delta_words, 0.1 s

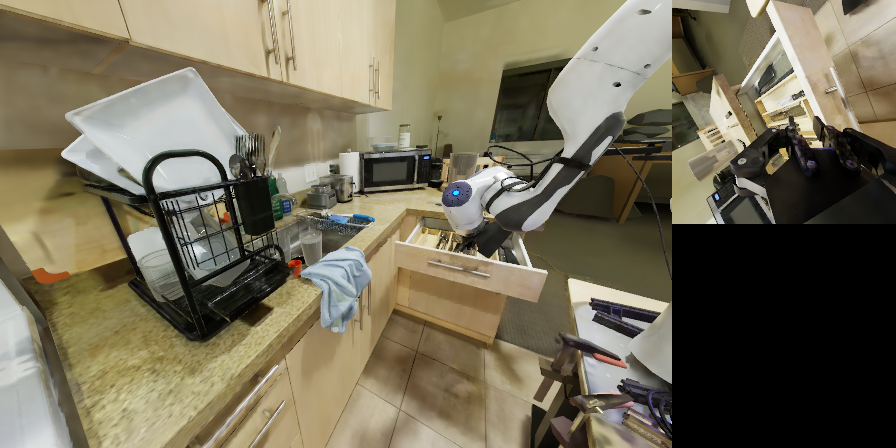R 485 367 678, 56 67 48, -66 71 -22, 32. Camera 382, -2 36 93, 100 5 0

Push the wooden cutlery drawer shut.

R left 30 down 5 near 18 tipaway 4 ccw 4 tipright 6 close 1
